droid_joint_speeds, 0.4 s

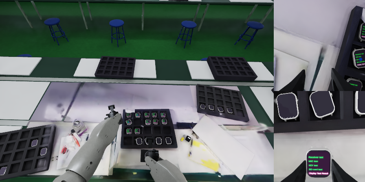R joints 8 -12 38 88 -56 -37 -51, 374 -16 56, 33 2 -94, -5 -100 -4, 37. L joints 12 18 -28 -73 68 39 -50, 582 209 92, 34 12 -93, 29 -96 -2, 39. Torso joints -37. Base. Camera 157 62 976, 62 -1 -78, -1 -100 1

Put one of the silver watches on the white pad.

[-0.03, 0.08, -0.06, -0.19, 0.08, -0.02, 0.12, 0.71, 0.19, -0.25, -0.08, 0.31, -0.06, -0.11, -0.03, 0.55, 0.000, 0.000, 0.000, 0.000]
